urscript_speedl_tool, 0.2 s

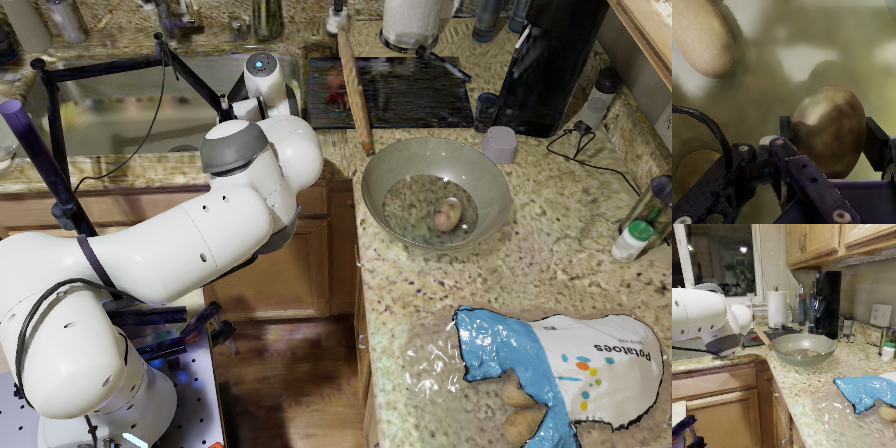R -177 972 1067, -5 91 41, 48 -34 81, 52. Camera 863, 0 80 60, 100 0 0

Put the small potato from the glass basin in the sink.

speedl(in_tool([-0.049, -0.140, 0.139, 0.55, -0.34, 0.39]), a=5)
rq_move(219)
